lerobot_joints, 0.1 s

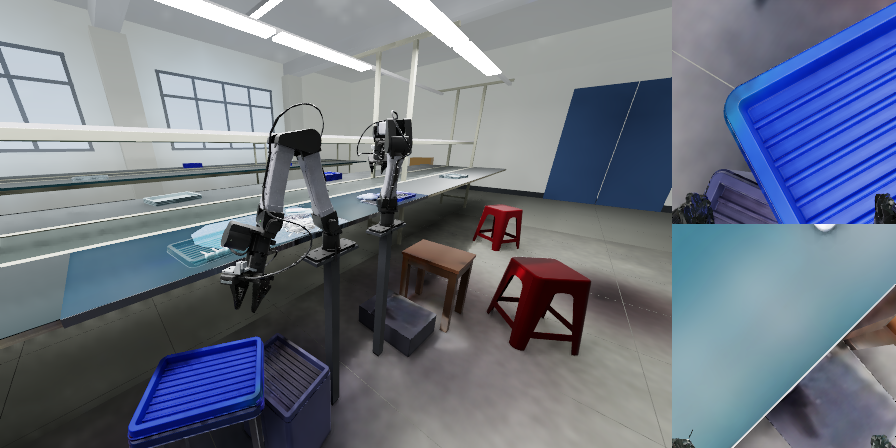R joints -42 69 72 -63 3 1, 208 -378 233, 33 -36 -87, -71 -71 2, 50. L joints 78 105 31 12 -26 -36, -3 506 -40, -33 50 -80, 86 51 -3, 49. Camera -543 710 371, 66 -68 -32, -71 -70 0
{"right_j1.pos": -42.3, "right_j2.pos": 68.7, "right_j3.pos": 71.9, "right_j4.pos": -63.1, "right_j5.pos": 2.6, "right_j6.pos": 1.3, "right_grip.pos": 53, "left_j1.pos": 78.0, "left_j2.pos": 105.2, "left_j3.pos": 30.9, "left_j4.pos": 12.4, "left_j5.pos": -25.9, "left_j6.pos": -36.1, "left_grip.pos": 52}

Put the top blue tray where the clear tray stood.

{"right_j1.pos": -43.0, "right_j2.pos": 68.8, "right_j3.pos": 73.9, "right_j4.pos": -63.7, "right_j5.pos": 0.0, "right_j6.pos": -0.8, "right_grip.pos": 53, "left_j1.pos": 76.3, "left_j2.pos": 115.3, "left_j3.pos": 32.6, "left_j4.pos": 19.9, "left_j5.pos": -34.4, "left_j6.pos": -46.6, "left_grip.pos": 53}
